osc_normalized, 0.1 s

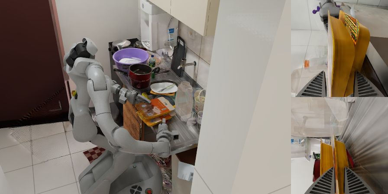R 430 -143 40, 42 89 -18, -7 -17 -98, 19. L 387 37 62, 60 -78 -18, -11 14 -98, 61. Camera -221 -1446 1234, 30 77 -56, 93 -37 0

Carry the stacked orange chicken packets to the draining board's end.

[0.000, 0.003, -0.001, 0.000, 0.000, 0.000, 0.66, 0.000, 0.000, 0.000, 0.000, 0.000, 0.000, -0.04]
